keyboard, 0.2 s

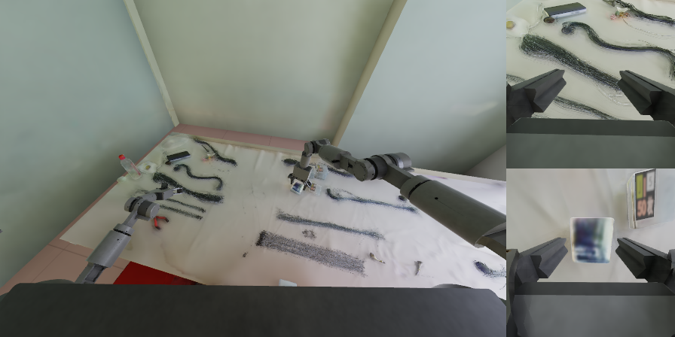R 288 828 637, 8 99 11, 82 0 -57, 72. L -478 787 585, -1 68 73, 100 0 1, 74. Base. Camera 873, 0 72 69, 100 0 0

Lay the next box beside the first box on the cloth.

R> d1 f7 w4 z2 L> d1 f2
